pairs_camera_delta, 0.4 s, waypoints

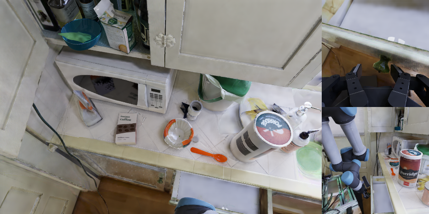R 251 501 890, -30 2 95, 95 -5 30, 55. Camera 883, 0 -48 -88

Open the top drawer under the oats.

position x=-10 y=+24 z=-14 rotation rx=-2.2 ry=-0.3 rz=-0.6 grip=+1
